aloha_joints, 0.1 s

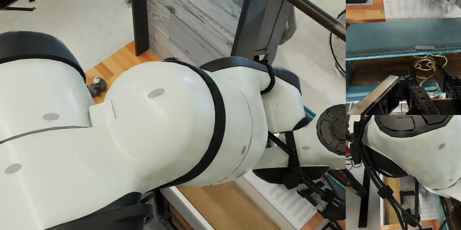R joints -20 56 6 -87 17 166 -36, 764 -206 289, 43 2 -90, -5 100 0, 34. Camera 306 -251 1033, 30 38 -87, 79 -61 0
[-0.352, 0.980, 0.098, -1.518, 0.288, 2.902, -0.629, 0.39]

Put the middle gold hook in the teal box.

[-0.321, 0.997, 0.066, -1.481, 0.274, 2.853, -0.603, 0.00]
